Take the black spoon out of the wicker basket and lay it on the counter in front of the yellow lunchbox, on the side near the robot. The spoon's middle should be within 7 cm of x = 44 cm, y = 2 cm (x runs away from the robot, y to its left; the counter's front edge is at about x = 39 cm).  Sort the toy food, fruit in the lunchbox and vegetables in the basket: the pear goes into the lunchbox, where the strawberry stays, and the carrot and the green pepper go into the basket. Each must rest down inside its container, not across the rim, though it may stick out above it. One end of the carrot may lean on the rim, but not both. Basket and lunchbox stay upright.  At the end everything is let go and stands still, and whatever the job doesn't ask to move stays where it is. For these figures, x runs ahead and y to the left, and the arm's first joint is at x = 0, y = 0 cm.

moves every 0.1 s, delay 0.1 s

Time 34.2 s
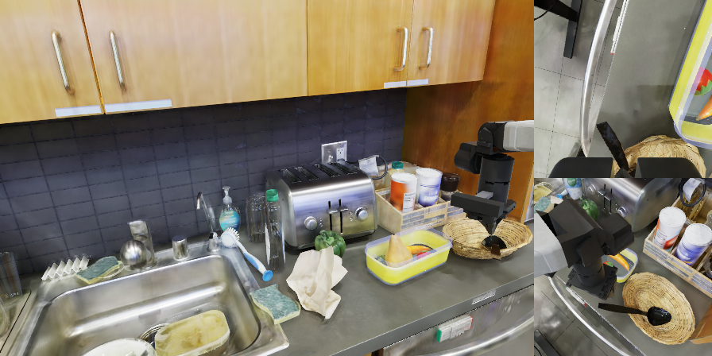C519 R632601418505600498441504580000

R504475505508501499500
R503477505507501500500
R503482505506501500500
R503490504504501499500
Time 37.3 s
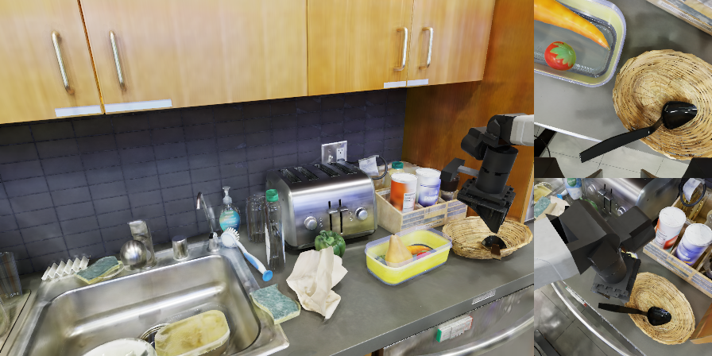C519 R634598420501599516580490559041

R494507486493583518500
R493507487493583518500
R492509490493563514500
R492511491492544509500
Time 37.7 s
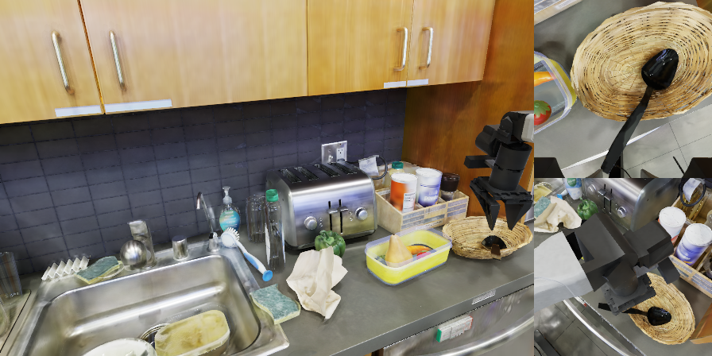C519 R635598420499599516599503484041

R491513490491529505500
R493515490491523503500
R495516489491518503500
R497518489490515502500
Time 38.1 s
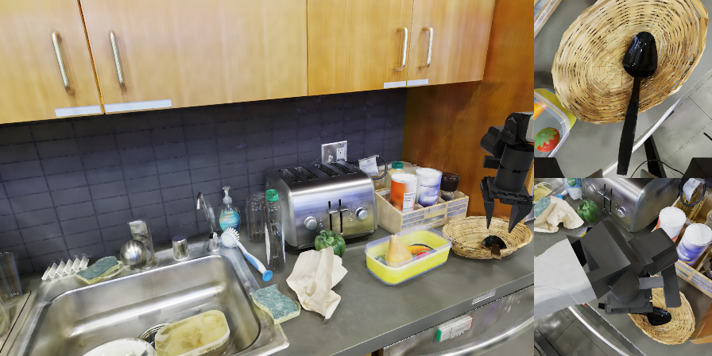C519 R634599420499599516588508453041

R498520489489513501500
R499518489490509500500
R499515489491506500500
R500511490493503500500
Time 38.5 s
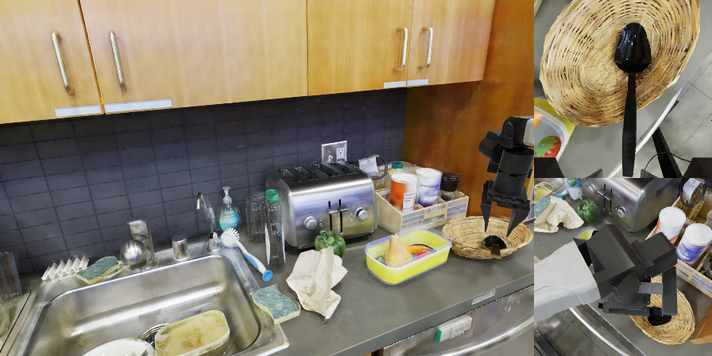C519 R633601420500599512582508443041

R500509490493501500500
R500509490493500500500
R500509490493500500500
R500508491494500500500
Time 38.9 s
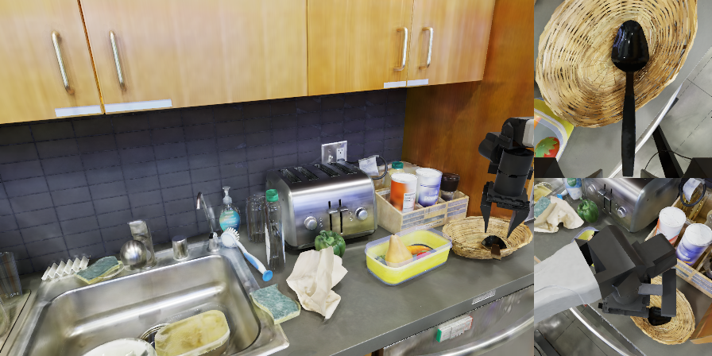C519 R633602419500599511581507442041

R500506494496500500500
R500502497
hold
hold
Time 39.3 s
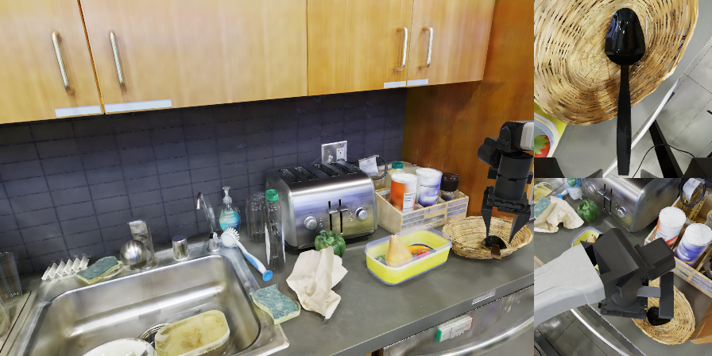C519 R633604417500600506581504441041

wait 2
R501508502
R502516503499500500500
R504528506498500500500
R506536510499500500500
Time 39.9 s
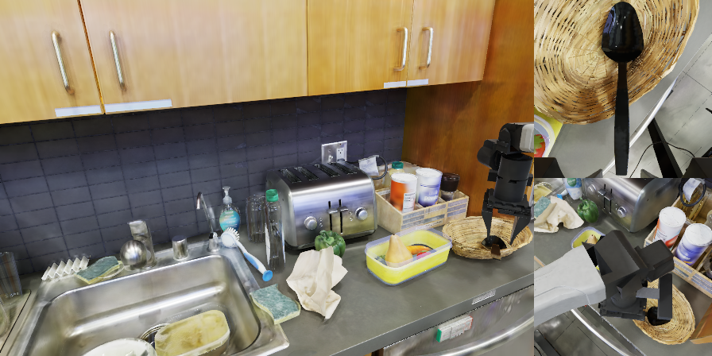C519 R633605416500600504581502441041

R507536512500500500500
R508532512501499500500
R506519513503499500500
R505509513505499500500
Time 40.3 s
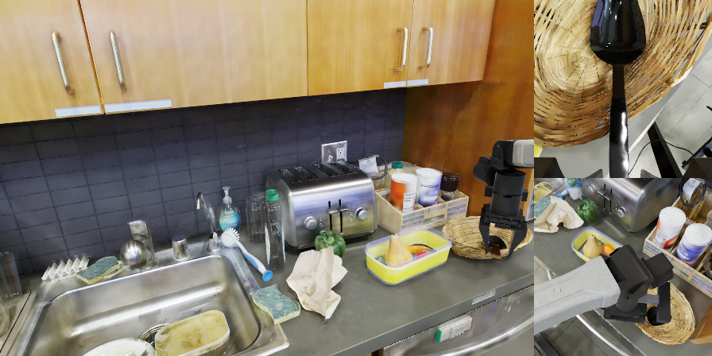C519 R634615416500600498581499441041

R504504511505499500500
R504503510505499500500
R504503509504499500492
R504502508504499500492
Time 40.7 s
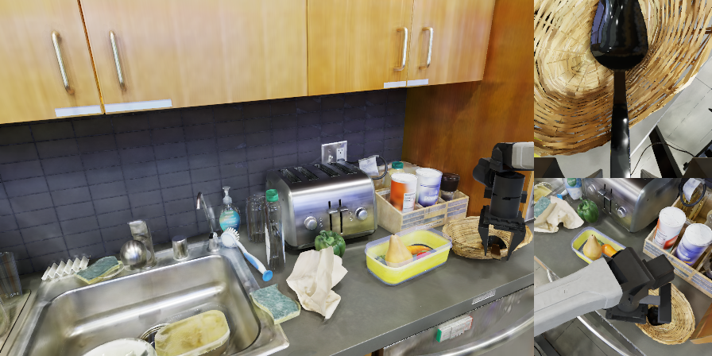C519 R634617417500600499580500441038

R503501507503499500483
R502501505502499500483
R501500502501499500484
R500500501501499500487
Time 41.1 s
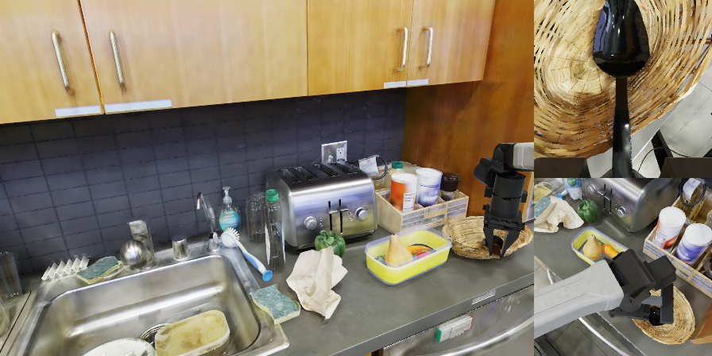C519 R635617419500600502580501441019

R500500500500499500492
R500500499500499500492
R500487498501500500492
R500474497
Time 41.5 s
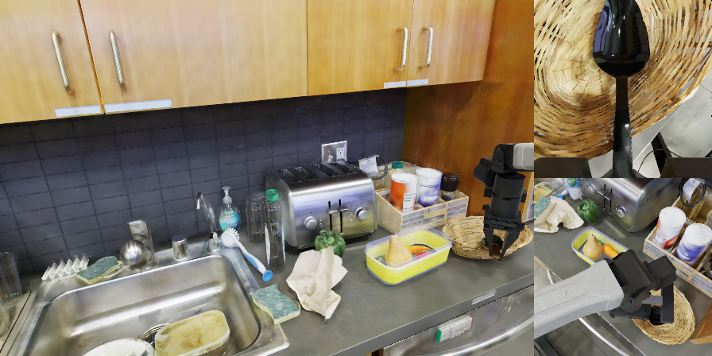C519 R635617419500600503581502441018

R501454496505500500490
R501434494509500500490
R502430493511500500490
R502426492512500500490
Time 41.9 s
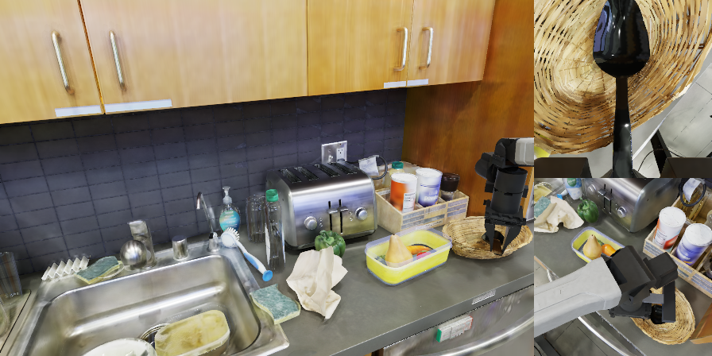C519 R635612419500600505581503442018

R501440494511500500490
R500457495507500500490
R500472493503500500490
R499480493
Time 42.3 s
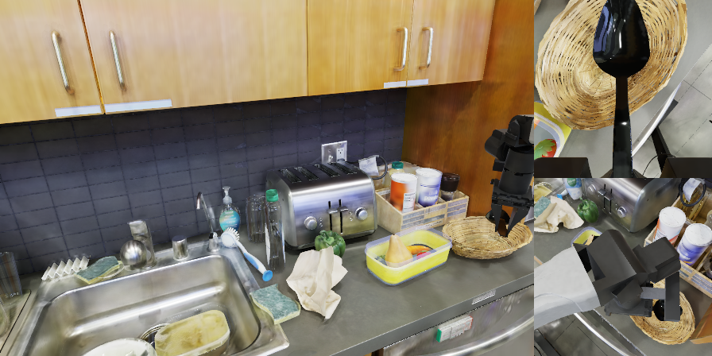C519 R636600420500599514581508442018

R499480493
R499481494
R500482495
R499485497
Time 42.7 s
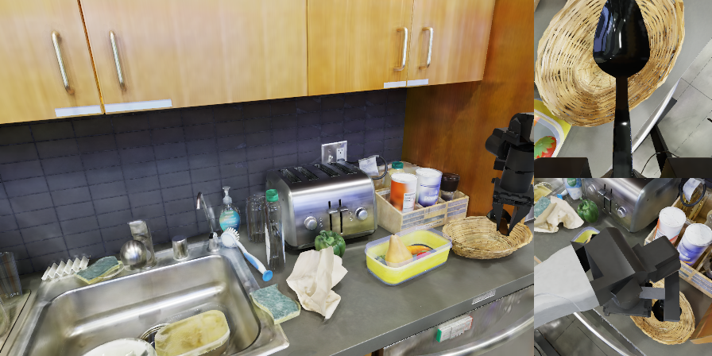C519 R636599419500599513581507442018

R500488498
R500491500
R500495500
hold
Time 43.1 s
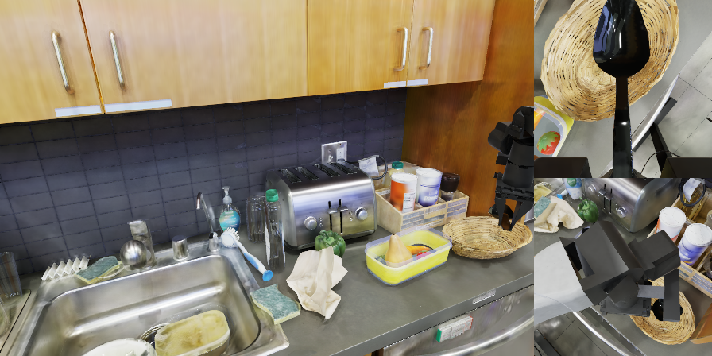C519 R636595418500599514581508442018

R500502501
R500502501
R500502501
R500502501
R500502501
R500502501
R499502501
R500502501
R500502500
R500503500
R500503500
R489504495500503499490
R478506490501506498490
R467507485502509496490
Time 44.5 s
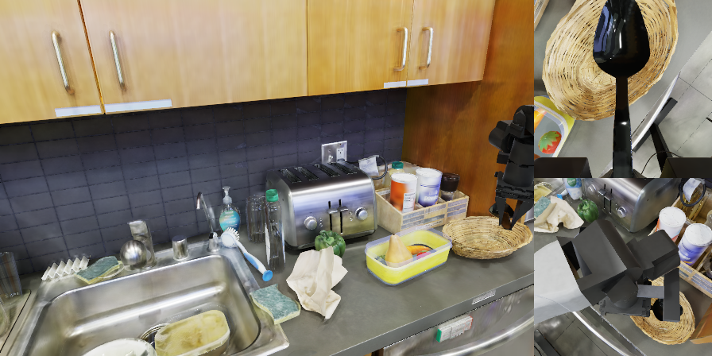C519 R635595417501599514581508441018

R457504487506510495490
R454501492509511494490
R456501494511513494490
R460504495510515494490
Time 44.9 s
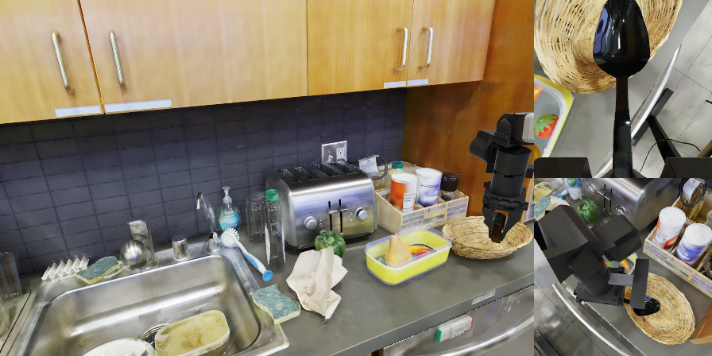C519 R623598409506599512578502437018

R462506493509516494490
R461507492509517494490
R460507490509517494490
R460506488508516494490
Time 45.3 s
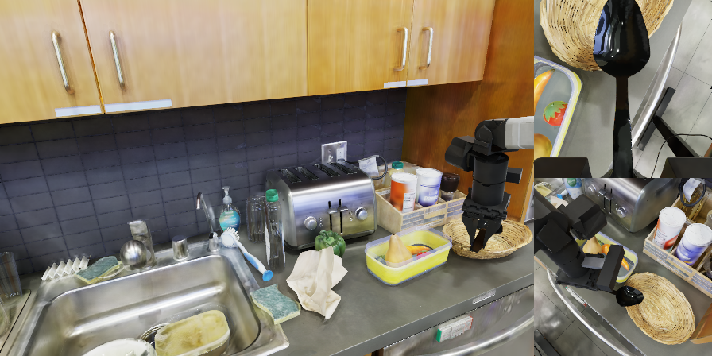C519 R610599404515598515571500429018

R461510489508516495490
R463514488507516495490
R466520486506516494490
R470530489504514494490
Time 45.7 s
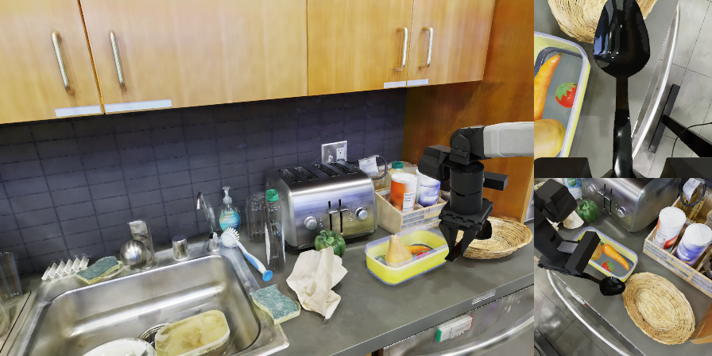C519 R596601400521596520563502422018

R474541490502512494490
R478552492500511494490
R484559497499509495490
R487556502500506496490
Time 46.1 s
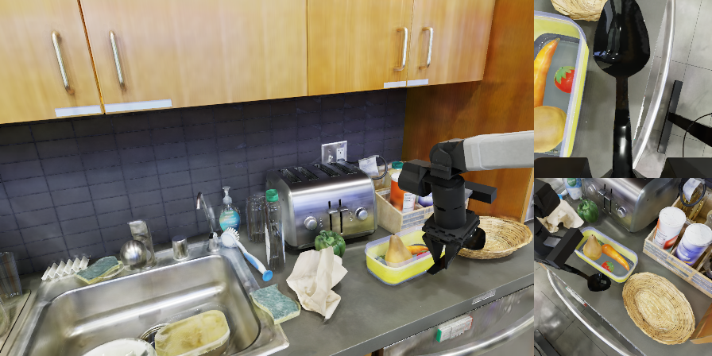C519 R587607397527594521556502417018

R490549505501504498490
R491541506502503499490
R492536504502502499490
R492534503
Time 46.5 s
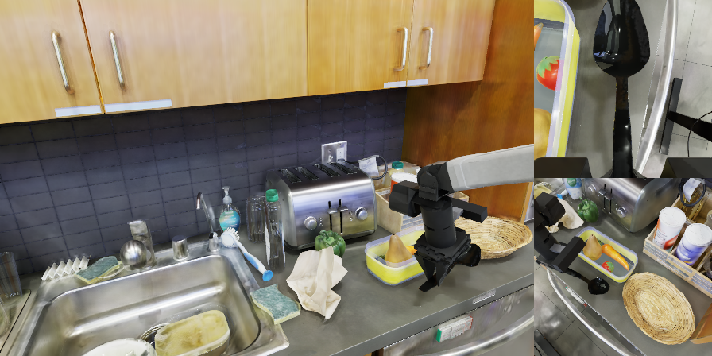C519 R585617398529594519553501415018

R493533501
R494532500
R496531498
R496530497
